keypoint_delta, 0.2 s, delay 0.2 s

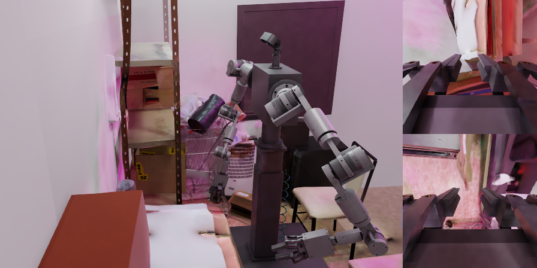R 94 1292 2191, -25 97 -1, -96 -25 -10, 39. L 291 896 1121, -91 38 15, 37 93 -6, 31. Camera 1060, 0 34 94, 100 0 0

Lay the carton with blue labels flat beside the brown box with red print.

R500502496504501500496498499 L500500500501504500498496500
